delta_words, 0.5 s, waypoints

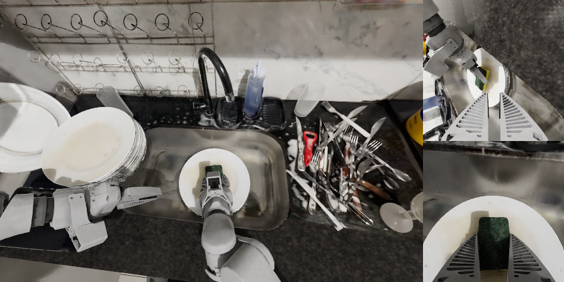R -25 658 208, -6 74 67, 100 0 9, 64. L -210 540 125, 63 72 29, -65 69 -31, 23. Camera 717, -5 87 50, 100 6 0

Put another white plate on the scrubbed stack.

R down 8 near 2 tipaway 0 close 5 L right 6 away 9 tipaway 1 cw 3 open 1
